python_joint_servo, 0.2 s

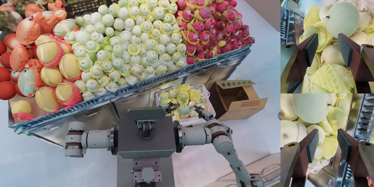R joints 56 -56 -70 -107 82 39 -148, 343 -454 857, 73 36 -58, 50 29 82, 33. L joints -91 -106 162 -80 15 37 42, 376 -280 834, 37 -78 -51, -69 13 -71, 34. Camera -199 24 2222, 46 0 -89, -3 -100 -2
right.servo_j([0.973, -0.971, -1.218, -1.864, 1.439, 0.687, -2.585])
right.gripper.move(0.033)
left.servo_j([-1.593, -1.851, 2.835, -1.392, 0.267, 0.638, 0.732])
left.gripper.move(0.034)

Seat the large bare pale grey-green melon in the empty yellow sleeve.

right.gripper.move(0.035)
